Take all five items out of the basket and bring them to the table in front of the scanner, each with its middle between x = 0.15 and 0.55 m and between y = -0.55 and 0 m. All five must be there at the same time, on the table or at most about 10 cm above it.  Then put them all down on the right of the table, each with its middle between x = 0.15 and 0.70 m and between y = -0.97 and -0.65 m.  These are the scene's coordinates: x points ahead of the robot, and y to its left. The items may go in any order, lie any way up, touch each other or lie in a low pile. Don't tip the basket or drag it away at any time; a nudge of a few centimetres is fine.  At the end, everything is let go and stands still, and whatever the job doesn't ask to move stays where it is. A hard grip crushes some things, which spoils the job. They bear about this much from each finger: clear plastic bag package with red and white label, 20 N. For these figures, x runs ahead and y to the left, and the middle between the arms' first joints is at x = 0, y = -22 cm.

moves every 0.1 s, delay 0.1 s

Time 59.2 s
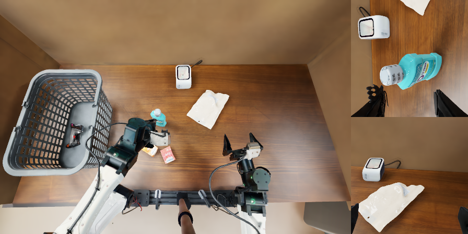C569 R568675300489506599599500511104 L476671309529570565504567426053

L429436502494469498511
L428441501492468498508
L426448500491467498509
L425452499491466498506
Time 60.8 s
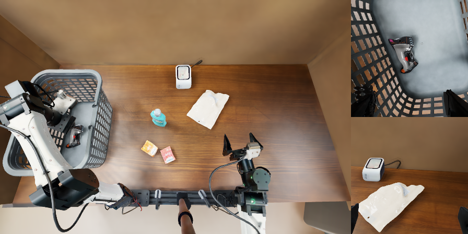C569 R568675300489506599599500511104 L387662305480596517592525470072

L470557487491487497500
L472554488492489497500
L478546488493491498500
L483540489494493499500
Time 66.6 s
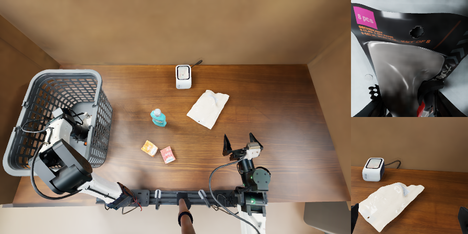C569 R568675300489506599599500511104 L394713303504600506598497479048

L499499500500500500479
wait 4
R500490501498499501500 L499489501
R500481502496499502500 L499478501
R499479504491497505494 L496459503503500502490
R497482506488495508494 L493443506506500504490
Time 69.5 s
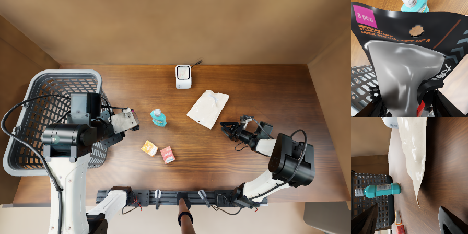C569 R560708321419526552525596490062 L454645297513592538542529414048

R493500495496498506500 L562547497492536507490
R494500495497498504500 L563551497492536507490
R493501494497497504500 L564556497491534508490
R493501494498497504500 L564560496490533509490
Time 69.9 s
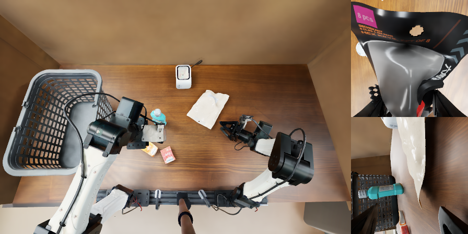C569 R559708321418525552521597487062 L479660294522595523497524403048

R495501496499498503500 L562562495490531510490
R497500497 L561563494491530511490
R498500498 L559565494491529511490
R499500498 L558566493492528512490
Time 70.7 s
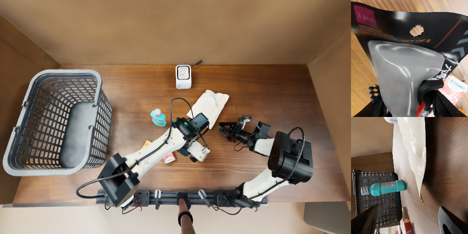C569 R558708320416523550518597486062 L518699289509599495439501421048

L526546501499511504490
L517543501499507503490
L509536502499505502490
L503533500499503503490
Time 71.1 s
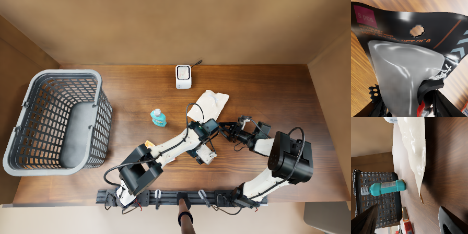C569 R558708320416523550518597486062 L525709290508600494433500426048

L499531497498502504490
L496531495498502505490
L495527494498502505490
L495522494498502505490
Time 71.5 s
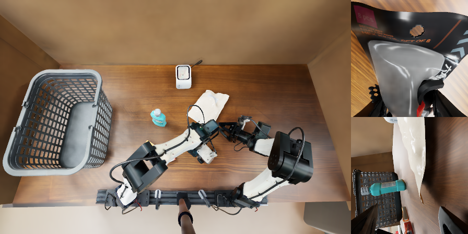C569 R558708320416523550518597486062 L526714291508600495433502426048

L495518495498502504490
L496518495498502504490
L496518495498502504490
L496517495498501504490
L496515495498501504490
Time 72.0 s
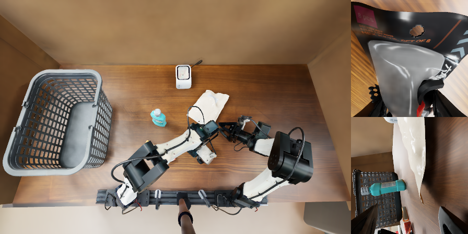C569 R558708320416523550518597486062 L526716290507600494432500427048

L498509497
L499503500
hold
hold
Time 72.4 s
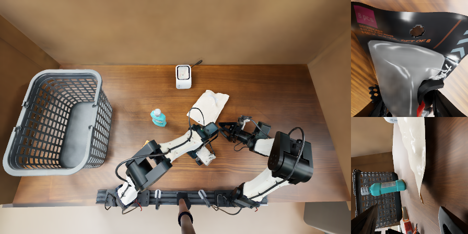C569 R558708320416523550518597486062 L525719289504600493432498427048

hold
L500500500500500500521
L500500500500500500521
L500500500500500500515
hold
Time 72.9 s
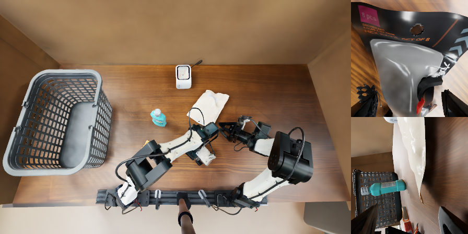C569 R558708320416523550518597486062 L525719289504600493431498427067

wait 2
R495503506 L500489501
R491506511 L499478501
R484509513496500501500 L498458503501498498500
R479512512492501502500 L500440508503497496500
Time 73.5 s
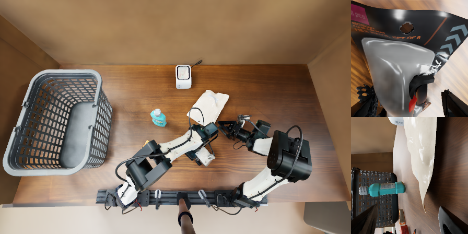C569 R556708322417522551521597493062 L523718288501600490431494427067

R478509512492501502500 L489427510508486491500
R479508512491502503500 L478423511512477488500
R484508510491503503500 L459430508512466488500
R488507509491503503500 L447444504510461490500
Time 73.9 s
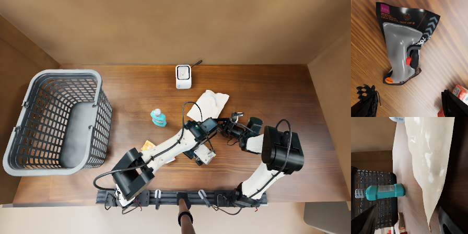C569 R548709326416522549521597493062 L518696289511599500443506418067

R494506506492503502500 L443454501508458490505
R498505505494503501500 L443457500507457490505
R500503505496502501460 L444457501507456489500
R499503504497501501460 L444459500506456489500
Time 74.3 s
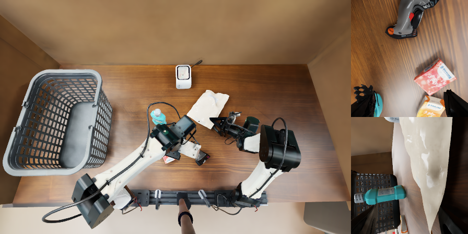C569 R547710327416523549520597488041 L500682289519597515481519404072

R499502504498501501473 L444461499506456488500
R499502504498501501490 L444463498506456488500
R499501504498501500495 L445464498506456488500
R500500503 L447466497506457488500
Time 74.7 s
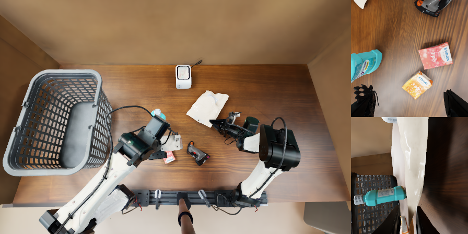C569 R547711327416524550519597486014 L483669289521593530526525407072

R500499503 L448468497506457488500
R500499503 L449468497507457488500
R500499502 L451466498508457487500
L452463498509458487500
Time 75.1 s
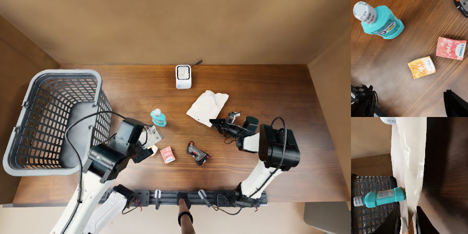C569 R547710328417524550520597486014 L467662289515589543565524428072

L453461498511458487500
L454460498512458487500
L455461497513459487500
L455462496514459487500
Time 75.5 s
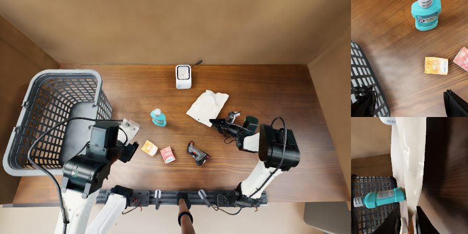C569 R547711328417524550520597485014 L454653289505584554588521458072

L456463494514460487500
L457463493515460488500
L461465494515464489500
L463466493514467490500
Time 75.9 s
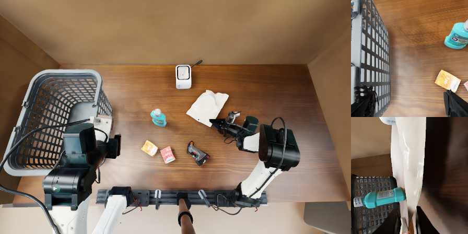C569 R547711328417524550520597485014 L439644289489577563599511504072

L466467494514473492500
L469466495513477493500
L477471496510485495500
L485473497509491496500
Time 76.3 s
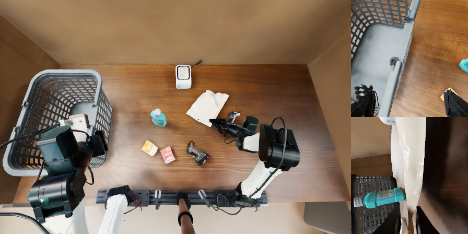C569 R547711328417524550520597485014 L428635288475571566595504531072

L494483498506496497500
L499488498504499498500
L502489498504500499500
L501488497504499499500
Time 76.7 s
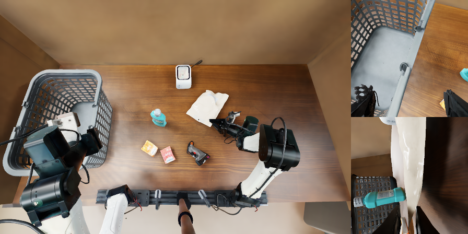C569 R547711328417524550520597485014 L426634288475570567594502534072

L501489497504499499500
L501489497504499500500
L501492496
L500496497
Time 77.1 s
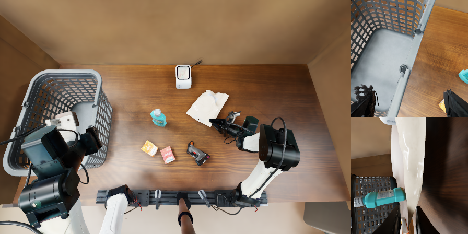C569 R547711328417524550520597485014 L426632288475569568594501534072

L500498498
hold
hold
R500499500501500500493
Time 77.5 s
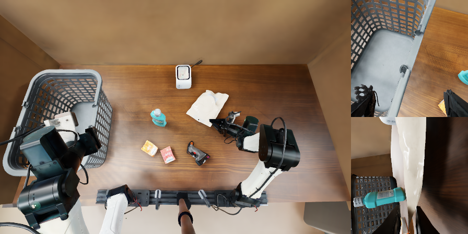C569 R547711328417524550520597485014 L426632288475569568594500534072

R500499500501500500493
hold
hold
hold
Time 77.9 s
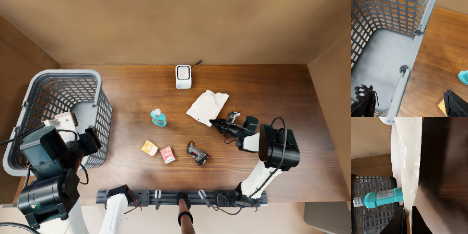C569 R547711328417524550520597485006 L426632288475569568594500535072

hold
hold
hold
hold
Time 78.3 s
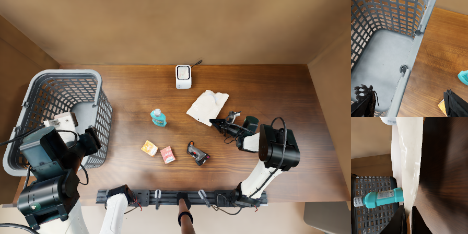C569 R547710328417524550520597486005 L426632288475569568594500535072

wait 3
R500491499
R500482499
R503468501499502500500
R506459503500504499500
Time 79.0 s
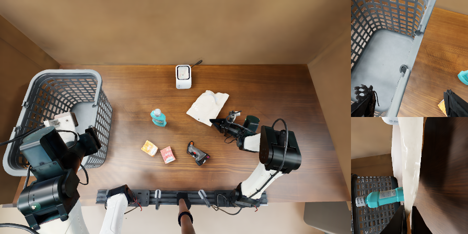C569 R547706328417525550519597484005 L426632288475569568594500535072

R518464510500512497500
R530474517499519495500
R546488523496528494500
R558496526493535493500
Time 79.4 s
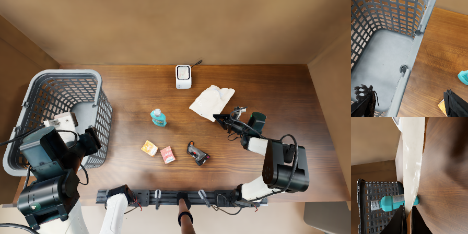C569 R552695331424527560521596484005 L426632288475569568594500535072

R567501529493540494500
R572503530493542495500
R578505532494543496500
R583503533496544497500
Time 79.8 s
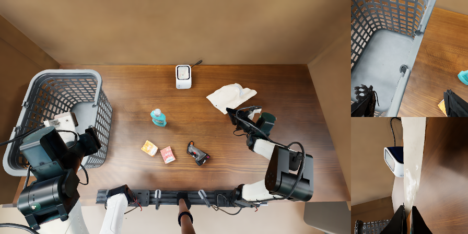C569 R568695339449534579520594473005 L426632288475569568594500535072

R587500537499545497500
R590501539500545499500
R591504537501546501500
R593505535502546501500
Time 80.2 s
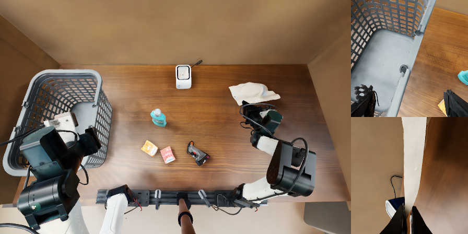C569 R591695350485534593511594467005 L426632288475569568594500535072

R590506531504545502500
R587505527505544502500
R577509520506540503500
R569512516507536503500
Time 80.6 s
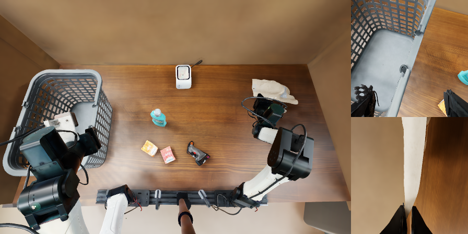C569 R616697363525529592497596471005 L426632288475569568594500535072

R554522508506528503500
R543529503504522502500
R530532498501516502500
R523531496500511501500
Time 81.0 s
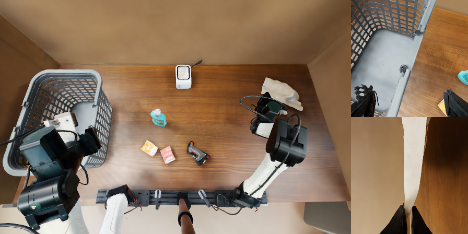C569 R626705366542525587490597477005 L426632288475569568594500535072

R518523497500508501500
R516519498500507500500
R515512498500506500500
R514510497500506501500
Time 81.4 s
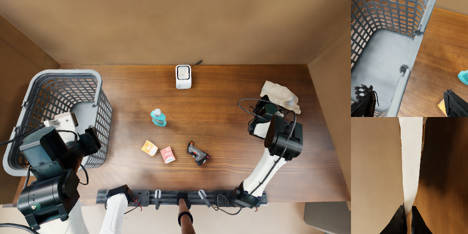C569 R627710366545524586490597478005 L426632288475569568594500535072

R513508496500505501500
R514507496500505501500
R513507496499505501500
R513507496499505501500
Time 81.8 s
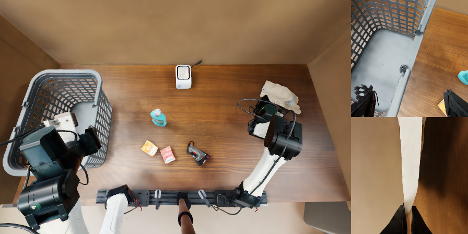C569 R627710366545524586490597478005 L426632288475569568594500535072

R511507497499505501500
R508506497499504501500
R504504498
R502503498
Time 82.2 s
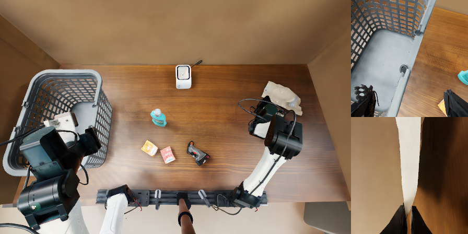C569 R630712365548524584489597479005 L426632288475569568594500535072

R501502499
R500502500
hold
hold
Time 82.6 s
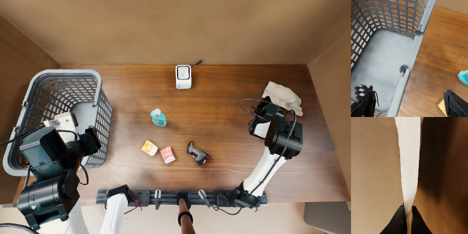C569 R630712365549525584488597479005 L426632288475569568594500535072

hold
hold
R499501500500499500540
R499501500500499500540
R499499500500499499534
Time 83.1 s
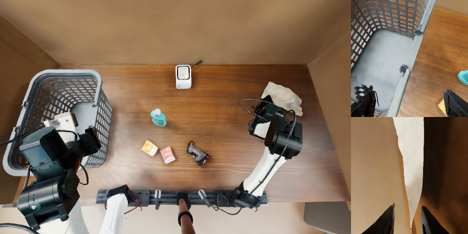C569 R631713365549525583487597478044 L426632288475569568594500535072

R499498501500499499516
R499498501500499499507
hold
hold
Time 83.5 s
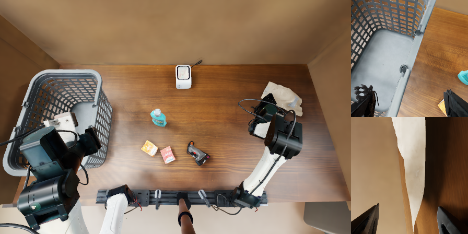C569 R631712365549525584487597478059 L426632288475569568594500535072

hold
R494498491
R489498482
R482491471
R478482464
R472468464497497498500
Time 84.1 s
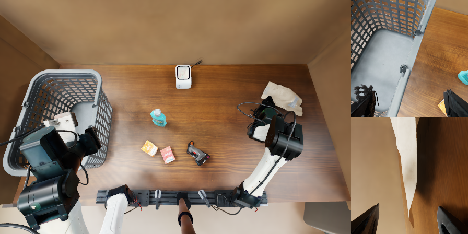C569 R628712359549526583487597477059 L426632288475569568594500535072

R468454468497496495500
R456449476491489489500
R446455481486483484500
R441465484483478479500
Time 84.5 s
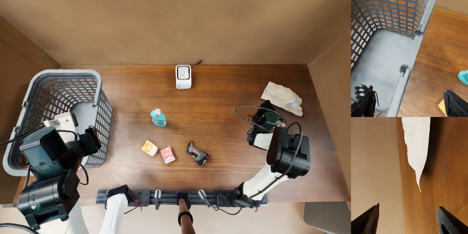C569 R616700348543535583494593464059 L426632288475569568594500535072

R440471486482474477500
R439476488482471477505
R438477488484470477505
R437475490487468477505
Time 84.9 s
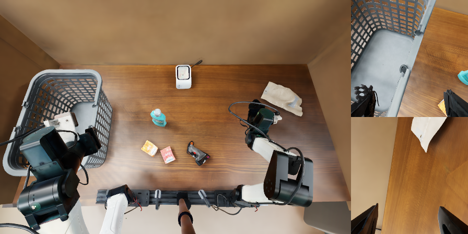C569 R597694343527548583524580445064 L426632288475569568594500535072

R437473492489467477500
R438468495491466478500
R437464497494465478500
R437463498496464479505
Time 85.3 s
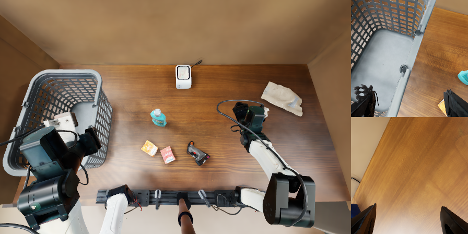C569 R580692339511560579554563444066 L426632288475569568594500535072

R438466496497464480505
R438467496497464481500
R438467495498463482500
R438467495499463483500
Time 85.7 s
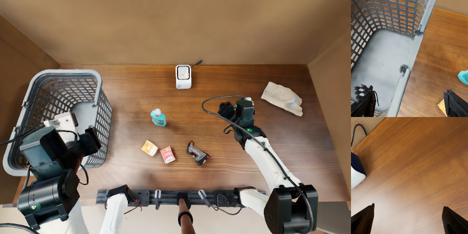C569 R560686336495569572582544463070 L426632288475569568594500535072

R438470494499463483500
R438475493499462483500
R439479493499462484500
R439480492499461484500
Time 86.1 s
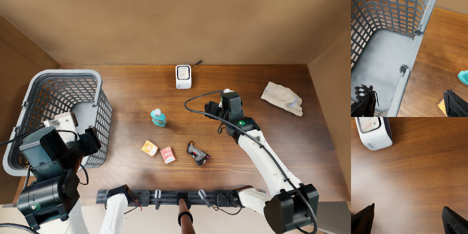C569 R539678333480577560597525500070 L426632288475569568594500535072

R438479492499461485500
R437479492500461486500
R437480491501461487500
R439482490501460488500
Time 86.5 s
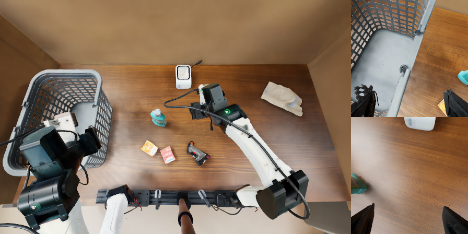C569 R520673330472585545592511538070 L426632288475569568594500535072

R439483490500460488500
R441485490500460489500
R441486491501461490500
R447491491500464492500
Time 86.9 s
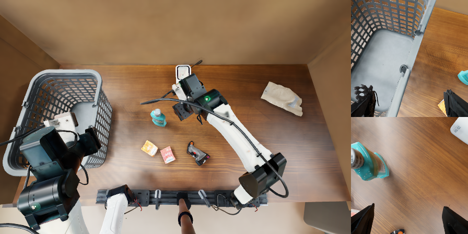C569 R505670328470590531574502567070 L426632288475569568594500535072

R452495492500467494500
R459503493499473495500
R464508493498477496500
R473512494498484497500
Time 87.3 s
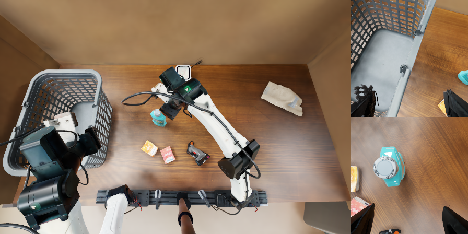C569 R491670327471594517548499588070 L426632288475569568594500535072

R479512495498489498500
R487506494499493500500
R490501494500496501500
R491499494500497501500
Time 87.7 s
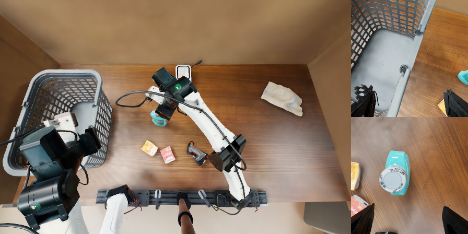C569 R488674327473595513542500591070 L426632288475569568594500535072

R491499493500497502500
R491498494500497502500
R492499493
R494499493
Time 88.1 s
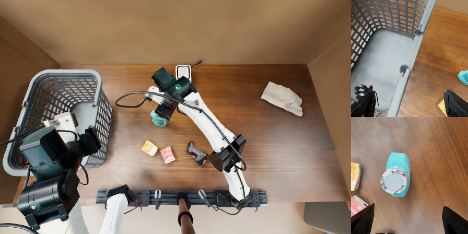C569 R487673326472595513541500591070 L426632288475569568594500535072

R496499496
R499500498
hold
hold
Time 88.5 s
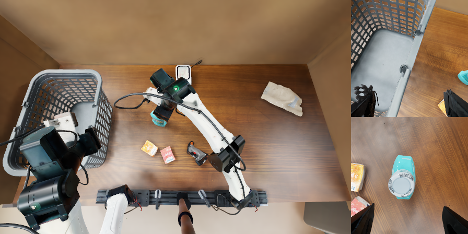C569 R486673325471595512539500592070 L426632288475569568594500535072

hold
R501498500
R501497500
R501497500
R501497500
R501497500
R501497500
R500498500
R500498500
R500498500
R501498500
R500498500
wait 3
R494508498500502500500
R487517497500503500500
